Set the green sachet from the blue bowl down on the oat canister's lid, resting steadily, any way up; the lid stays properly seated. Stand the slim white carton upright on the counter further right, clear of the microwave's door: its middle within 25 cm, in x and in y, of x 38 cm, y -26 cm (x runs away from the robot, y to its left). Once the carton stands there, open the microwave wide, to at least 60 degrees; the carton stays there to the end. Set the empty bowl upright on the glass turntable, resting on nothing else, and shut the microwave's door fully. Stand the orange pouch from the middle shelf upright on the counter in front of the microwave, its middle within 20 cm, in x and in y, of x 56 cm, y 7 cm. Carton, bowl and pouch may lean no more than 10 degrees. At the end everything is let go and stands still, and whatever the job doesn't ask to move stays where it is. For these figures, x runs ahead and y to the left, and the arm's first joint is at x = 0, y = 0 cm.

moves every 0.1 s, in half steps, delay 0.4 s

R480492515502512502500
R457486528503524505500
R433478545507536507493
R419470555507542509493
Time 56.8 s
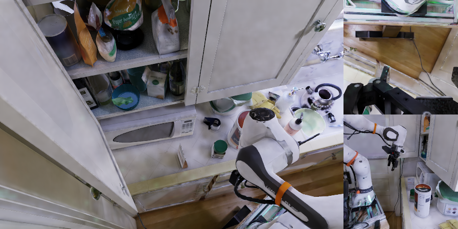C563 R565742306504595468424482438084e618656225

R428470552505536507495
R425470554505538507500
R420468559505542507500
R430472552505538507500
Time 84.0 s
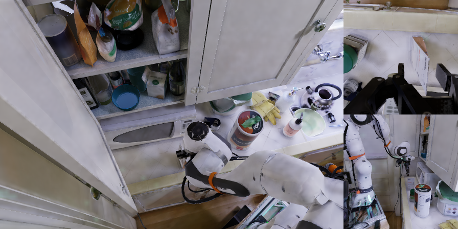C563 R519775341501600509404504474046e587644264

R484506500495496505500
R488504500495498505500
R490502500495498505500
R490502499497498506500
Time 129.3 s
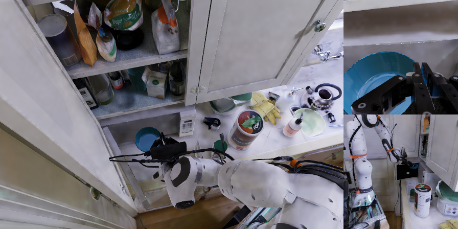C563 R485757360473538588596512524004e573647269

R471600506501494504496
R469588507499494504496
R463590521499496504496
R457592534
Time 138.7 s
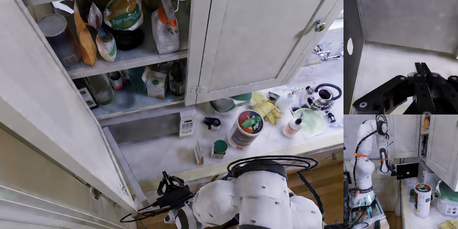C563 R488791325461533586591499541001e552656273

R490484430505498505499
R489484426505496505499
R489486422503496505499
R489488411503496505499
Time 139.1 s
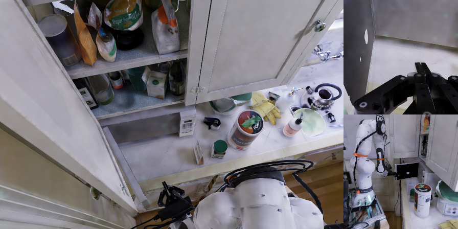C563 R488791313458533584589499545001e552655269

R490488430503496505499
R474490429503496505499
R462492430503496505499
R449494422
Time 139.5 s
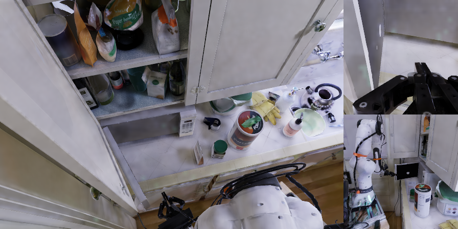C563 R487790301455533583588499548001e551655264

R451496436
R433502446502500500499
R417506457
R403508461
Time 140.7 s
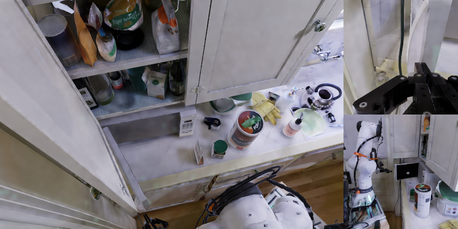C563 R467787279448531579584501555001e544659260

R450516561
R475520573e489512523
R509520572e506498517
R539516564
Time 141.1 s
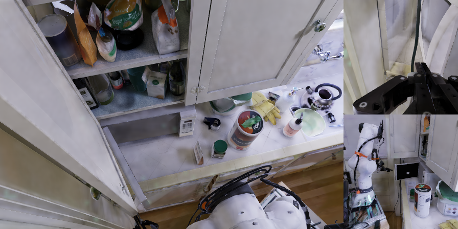C563 R458786279448531579584501555001e541662261

R542508543
R555500541
R560494543
R558492543
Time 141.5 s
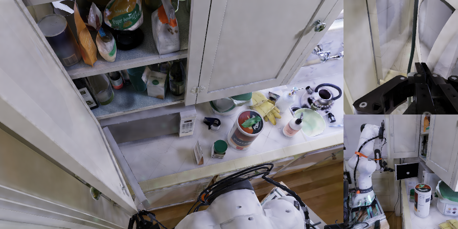C563 R456788289449530581584499554001e540663264

R563492554497502504499
R564492558497504504499
R565492562497506504499
R563494568497506504499
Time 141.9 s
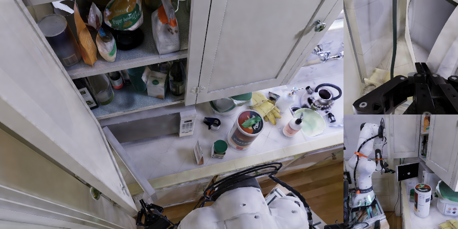C563 R465790296449530581584498554001e543661265

R560492572495508503499
R557492575495508503499
R553490579497510504499
R550490582497510504499
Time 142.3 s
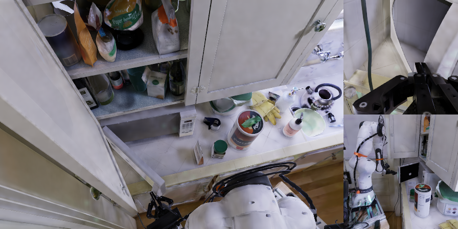C563 R476789304451530582586498551001e547658266

R546490582497510504499
R540488585497512504499
R537486588497512504499
R533484590497514504499
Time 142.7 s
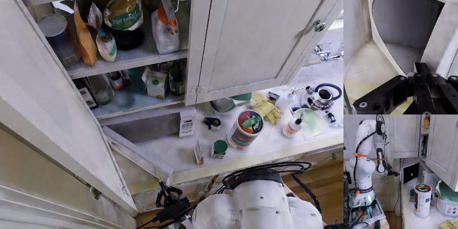C563 R486789315455530584588498547001e551655268

R529484593497514504499
R524484597497514504499
R520484596497512504499
R513484599497512504499
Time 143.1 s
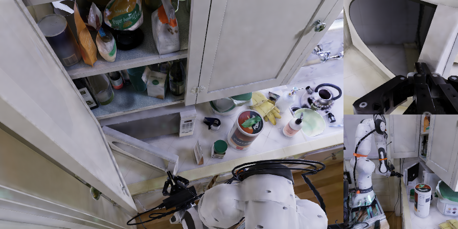C563 R494788327461531587591498542001e555654271

R507484604499512504499
R501486599499512504499
R497488603500512502499
R493490602498512502499
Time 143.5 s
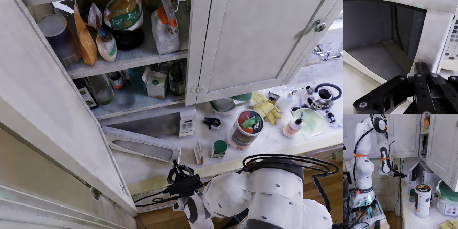C563 R501787340467531589594499535001e558653274

R488494591498510500499
R485496587500508498499
R482500578
R481506572500504498499
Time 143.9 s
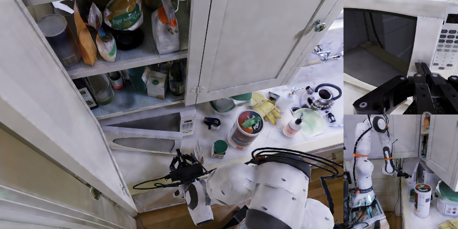C563 R504784353473531591596501529001e560653277

R482508564
R482510554
R481510548
R481510544
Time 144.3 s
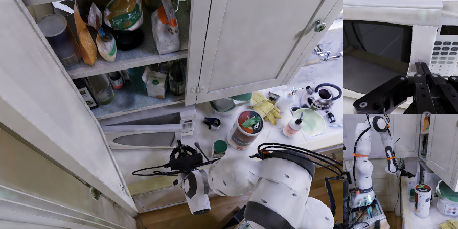C563 R505782362477530592597501524001e561653280

R481510544
R481508546
R481508546
R481508546
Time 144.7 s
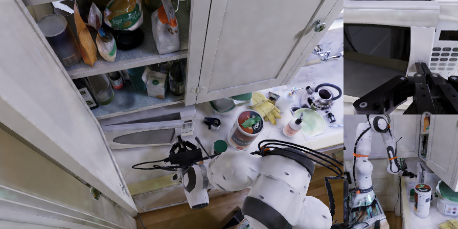C563 R505782367478530593597501523001e561654281

R480508537
R481510532
R482510528
R482510526
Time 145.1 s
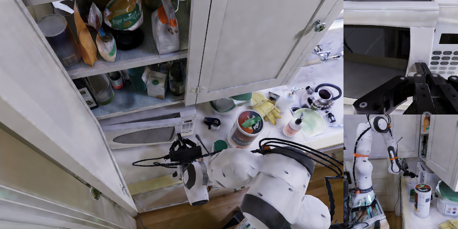C563 R505781370478530593597502523001e561654282

R482510526
R482508526
R485508522
R489508517
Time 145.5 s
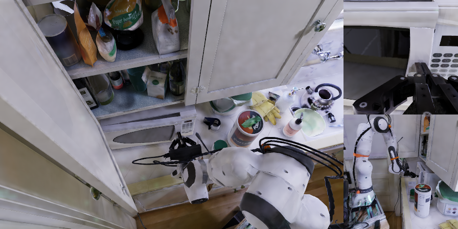C563 R505781371478530593597501523001e561655283

R493506507
R498504502
hold
R501496496
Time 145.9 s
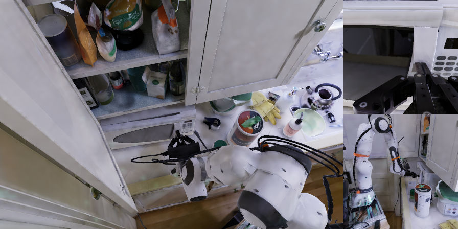C563 R504782374478531593597501523001e560655284

R501494496
R501494496
R501494496
R501494496
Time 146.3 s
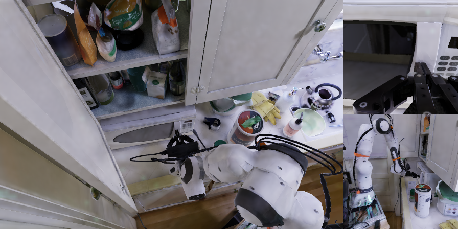C563 R503783375478531593597500523001e559656286

R501494496
R501494496
R501494496
R503494496
R503496496
R503498494
R505500495
R505500495
R503500496
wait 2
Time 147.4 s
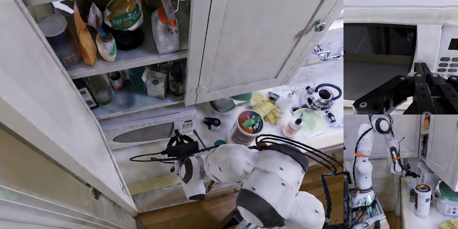C563 R503783375478531592597500523001e559656285

hold
R498500502
R499500506
R499500508
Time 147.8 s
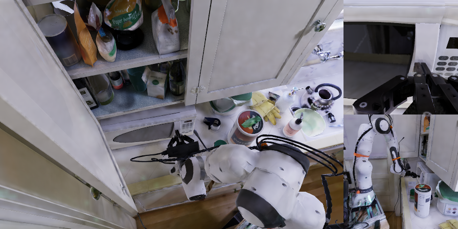C563 R503783375478531592597500523001e559656285

R499500510
R498500512
R496500514
R495500518
R495500519
R495500521
R496500524
R496502524
R496504526
R496504526
R496506526
R496508524
R497508522
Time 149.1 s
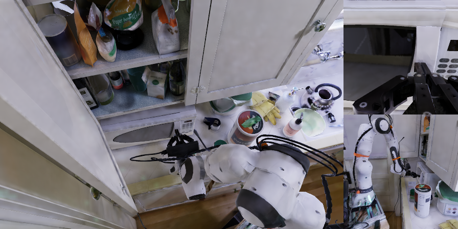C563 R503782375478530593597501523001e559656285

R497510522
R497510522
R497508522
R497508522
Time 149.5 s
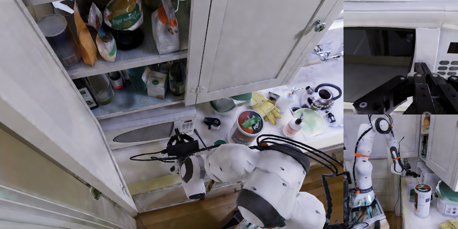C563 R503781376478530593597501523001e560656285

R497508522
R497508522
R497508522
R497508522
R497508522
R497508522
R499496494
R501484468
R501484468
R499458441498502500514
R499438423500500500500
R490400420500496500514
R481370424502490500500
R477348440502486500515
R475336450504486501513
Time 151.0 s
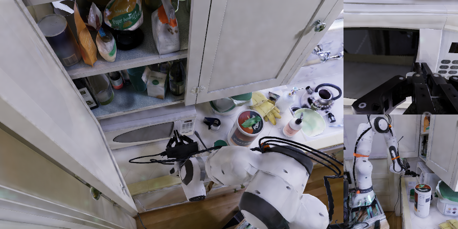C563 R501779372477530592597500524008e562654282

R472336459504486501519
R467340465502486502510
R459346476502488502513
R453350487499488504505
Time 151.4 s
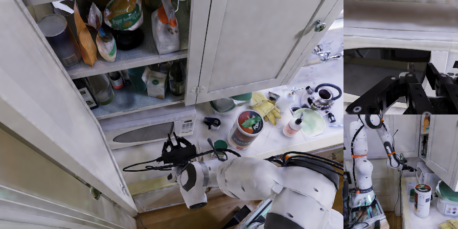C563 R496763363470530591595500531024e573648271

R445352506499490506505
R440356519497492506500
R437360531497492506500
R434364537497492506500
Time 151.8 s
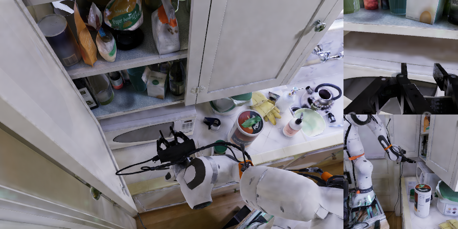C563 R489739359462527588592500539041e588644259

R430366538495492505500
R427368540495492507500
R425368541495492507500
R421368543495492507500
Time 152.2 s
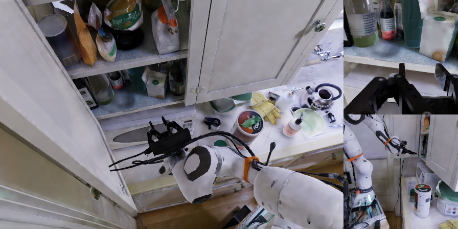C563 R481716359456525586589502545044e594644254

R419372544495492505500
R414376548495490505500
R410378549495490505500
R409378551495490505500
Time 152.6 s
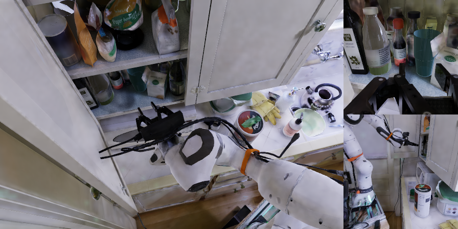C563 R472694363451523584587506549044e595644255

R414392550495490505500
R420408547495490505500
R438448537495494503500
R455480532496496501500
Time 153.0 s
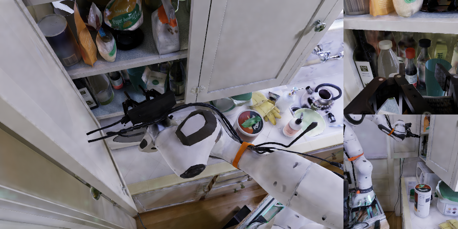C563 R463672366446521582584508553044e592644257

R466504523
R475512519
R479514517
R482512515
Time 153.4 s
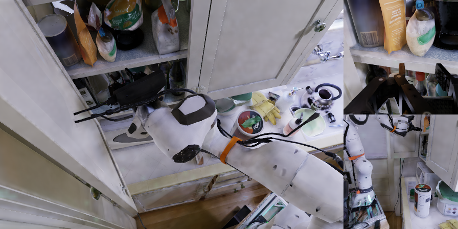C563 R456657369443520579582510557044e587644261

R482510513
R484508510
R489504504
R496500501
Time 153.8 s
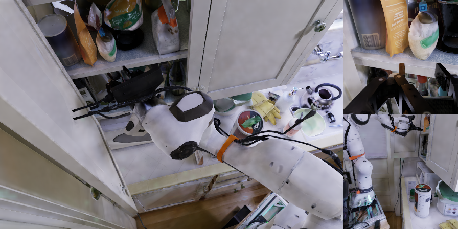C563 R454657371442520579581510557044e586644263

hold
R505496497
R505498497
R505500497
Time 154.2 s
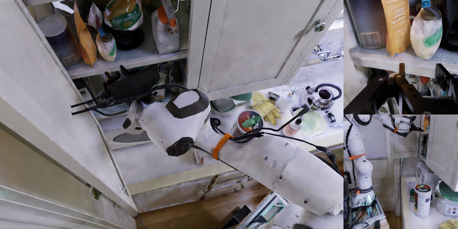C563 R452659372442522578581511557044e584645265

R507500497
R507500497
R507500497
R507500497
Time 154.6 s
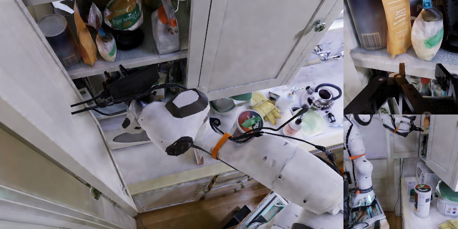C563 R451658373442521578581512557044e583645265

R505500497
R505502497
R505504497
R504504499
R504506499
R504504499
R502504498
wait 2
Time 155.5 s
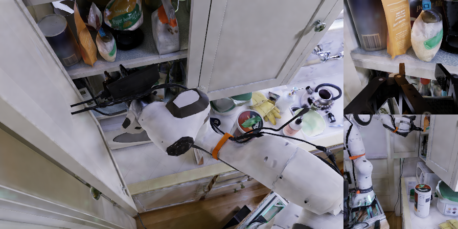C563 R452658372442521578581512557044e584645265

hold
hold
R488474502
R475448504
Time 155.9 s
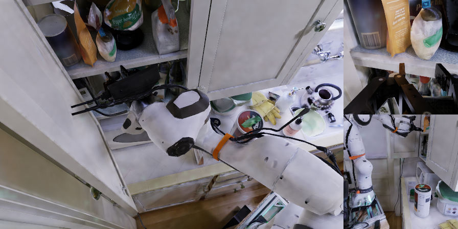C563 R452658372442522578581512557044e584645265

R463420507
R450400511
R443394518502504500500
R434396522
R429410530
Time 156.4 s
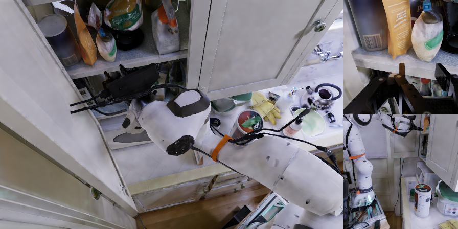C563 R451655372441522578581512558044e584645265

R426422537
R433450543
R440472548
R447488547
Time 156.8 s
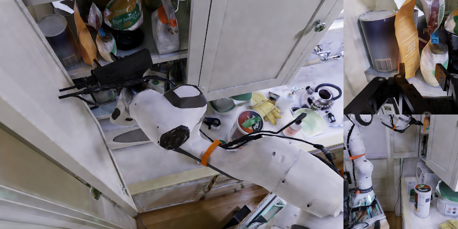C563 R447640371441522578581512557044e581645266

R452494547
R457494546
R461492547
R463492547
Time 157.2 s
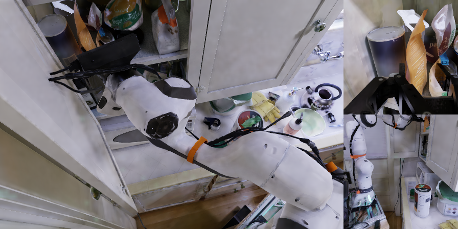C563 R441633374441522578581512557044e575647270

R463492547
R468494538
R475494531
R484494526502508502500
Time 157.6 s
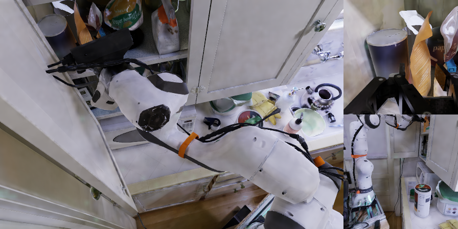C563 R437633378441522578581512558044e571648273

R494494527500510502500
R500494528500514502500
R504494529502516502500
R504494527502516502488
